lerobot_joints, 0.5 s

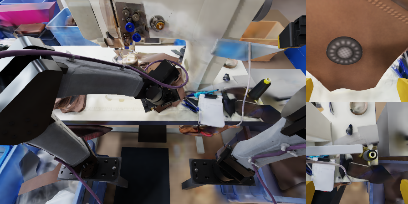R joints -40 89 110 -87 -19 -36, 274 -394 314, 50 0 -87, -1 -100 0, 93. L joints -48 93 52 -23 -7 -63, 256 -28 53, 38 -25 -89, 22 -91 35, 91. Camera -84 -1 553, 56 2 -83, 3 -100 -1
{"right_j1.pos": -40.0, "right_j2.pos": 88.9, "right_j3.pos": 110.2, "right_j4.pos": -87.4, "right_j5.pos": -18.7, "right_j6.pos": -35.7, "right_grip.pos": 100, "left_j1.pos": -48.0, "left_j2.pos": 92.8, "left_j3.pos": 51.9, "left_j4.pos": -22.7, "left_j5.pos": -6.6, "left_j6.pos": -63.1, "left_grip.pos": 98}

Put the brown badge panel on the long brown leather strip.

{"right_j1.pos": -40.0, "right_j2.pos": 88.9, "right_j3.pos": 110.2, "right_j4.pos": -87.4, "right_j5.pos": -18.7, "right_j6.pos": -35.7, "right_grip.pos": 100, "left_j1.pos": -47.6, "left_j2.pos": 95.6, "left_j3.pos": 51.1, "left_j4.pos": -21.1, "left_j5.pos": -5.4, "left_j6.pos": -62.7, "left_grip.pos": 99}
